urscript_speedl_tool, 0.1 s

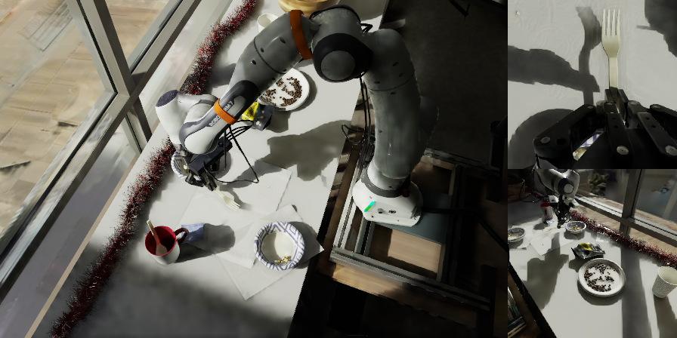R -127 1142 617, 29 92 -26, -67 0 -74, 10. Camera 1179, 1 86 51, 100 -1 0

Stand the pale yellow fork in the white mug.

speedl(in_tool([0.048, 0.069, -0.178, 0.02, -0.68, 0.06]), a=5)
rq_move(254)
